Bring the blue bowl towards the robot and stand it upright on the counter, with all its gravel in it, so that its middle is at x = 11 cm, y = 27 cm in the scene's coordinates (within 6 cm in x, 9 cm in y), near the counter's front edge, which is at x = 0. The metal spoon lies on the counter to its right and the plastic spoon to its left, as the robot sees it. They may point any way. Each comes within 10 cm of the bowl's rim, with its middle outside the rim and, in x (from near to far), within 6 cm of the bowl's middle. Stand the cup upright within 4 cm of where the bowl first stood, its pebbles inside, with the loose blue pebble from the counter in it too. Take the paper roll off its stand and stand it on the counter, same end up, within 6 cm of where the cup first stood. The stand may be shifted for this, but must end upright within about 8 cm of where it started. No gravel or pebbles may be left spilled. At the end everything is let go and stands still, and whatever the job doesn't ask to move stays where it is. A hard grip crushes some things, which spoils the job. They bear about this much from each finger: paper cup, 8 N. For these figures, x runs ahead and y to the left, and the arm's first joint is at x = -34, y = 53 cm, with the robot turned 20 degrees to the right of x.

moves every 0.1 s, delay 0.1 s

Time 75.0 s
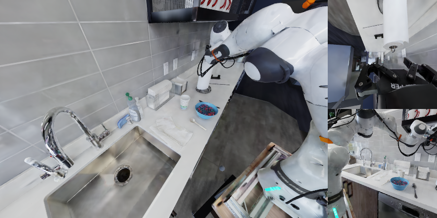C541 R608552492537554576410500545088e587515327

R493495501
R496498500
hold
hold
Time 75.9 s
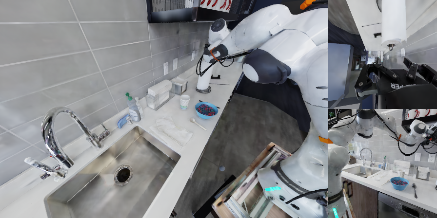C541 R606550493538553576410501544087e586517328

R499521514500507501460
R499528523501510500467
R503530531501510499477
R506530536502508499487
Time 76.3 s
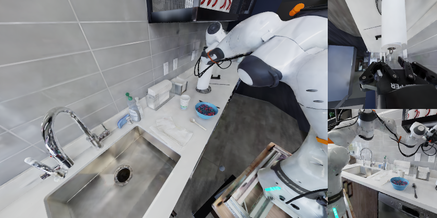C541 R606555494543554572414500550050e584521330

R511527537502505500500
R514523536
R513516529
R510510523
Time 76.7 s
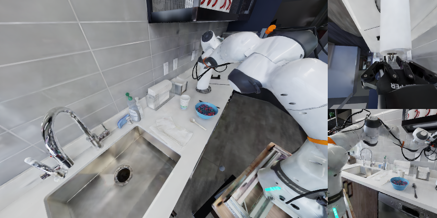C541 R609564502548553570417501555042e584530338

R505505516
R500503511
R499503507
R499503506
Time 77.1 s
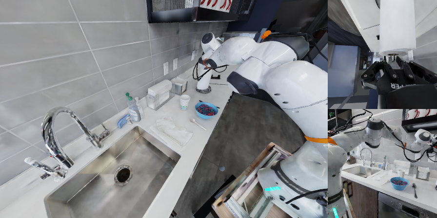C541 R611565506548552571417501556042e587534342

R500504505
R501504505
R502504504
R502502503
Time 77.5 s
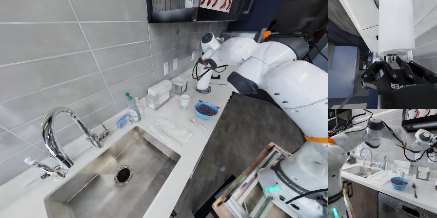C541 R610565506548553571417500556042e587534343

hold
hold
R498500500
hold
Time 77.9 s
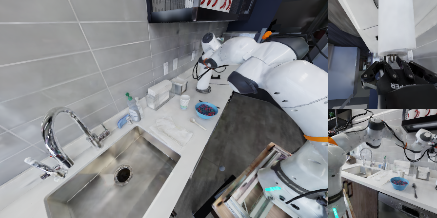C541 R611566507547553571417499556042e588534344

hold
hold
hold
R500500499499500499460
R500501499499500499460
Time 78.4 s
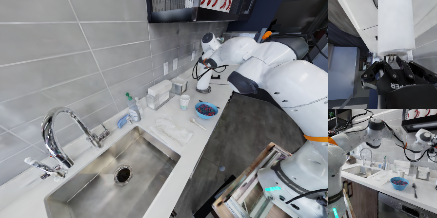C541 R610566507547553571417499555041e588534344

R500501498499499499460
R500501499500499499471
R500500499500499499481
R500500499500499499491
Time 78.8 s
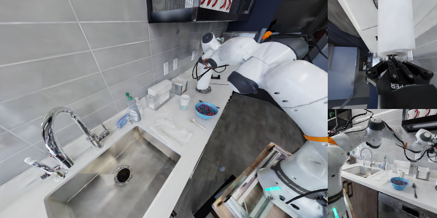C541 R610566507547553571417500556008e588534344

R500500499500499499494
R500500499500499499494
R500497499500499499494
R500493499
R502491496500497500494
R503489494500495500494
R506489488500490500494
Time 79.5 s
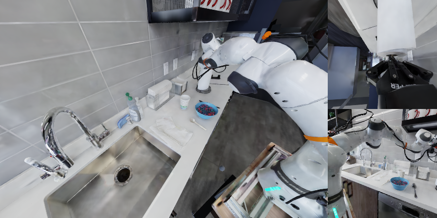C541 R610566507547553571417500555006e588534343

R508489481500486500494
R510490475499483501494
R510490471499482501494
R508490468498481502494
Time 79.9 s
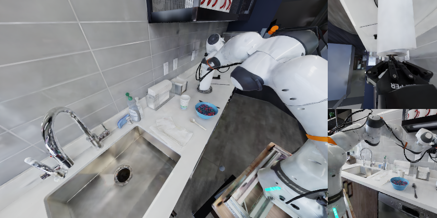C541 R613566505539552576411501545006e589529341

R506490466498481502494
R504489467498481501494
R505489468499481501494
R504491473499484501494
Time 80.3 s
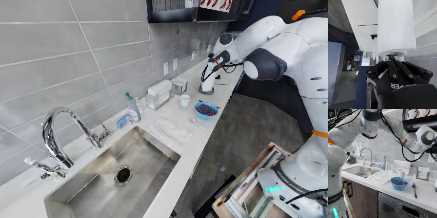C541 R616566499527553581405501531006e595518336

R503494477500487501494
R501496482500492501494
R500499487500495501494
R499499490500497501494
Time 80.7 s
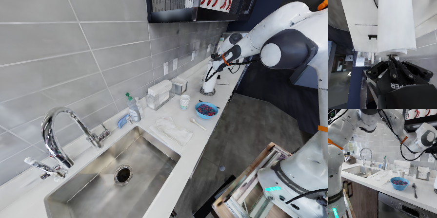C541 R617566495518553583402501521006e602511333

R500499492
R501499493
R502498493
R502498493
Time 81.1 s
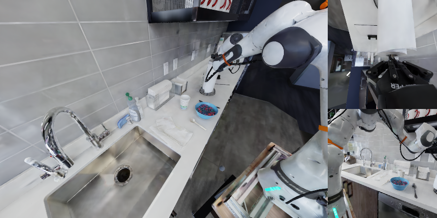C541 R617566494517553583402500519006e603510333

R502499494
R502499495
R502499497
R502499499
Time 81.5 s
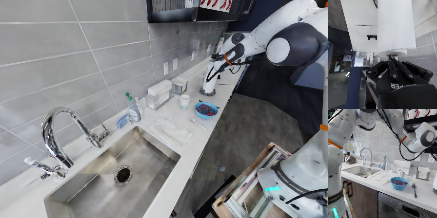C541 R617566493515553583402500518006e604509332

R502499501
R501499502
R501499502
R501499502
R501498502500500499537
